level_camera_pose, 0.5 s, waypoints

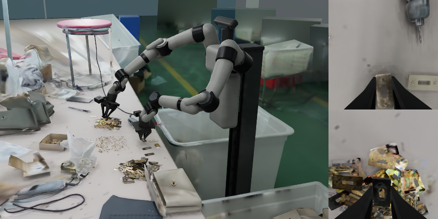R -336 764 1993, -33 93 -15, -74 -16 65, 22. L -113 801 1771, -11 93 35, 92 -3 38, 19. Camera 828, 0 34 94, 100 0 0
R416691748467593485426484565022 L472700693489593535592497538019

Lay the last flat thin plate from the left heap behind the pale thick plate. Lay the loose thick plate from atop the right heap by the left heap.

R416691748467593485426484565017 L472702693488593534592498538033
